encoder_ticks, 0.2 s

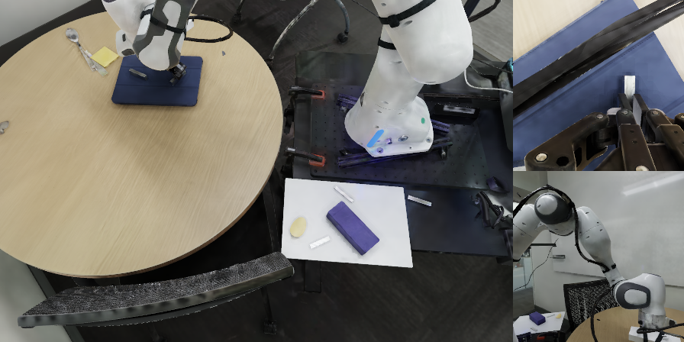R joints 3 42 -17 -112 -4 145 -66, 553 -183 36, -15 -22 -96, -84 54 1, 10. Camera 268 542 848, 3 -45 -89, -100 -7 0
2083,2522,1850,779,2005,3699,1299,10

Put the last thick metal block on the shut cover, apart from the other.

2079,2530,1851,784,2006,3706,1296,0
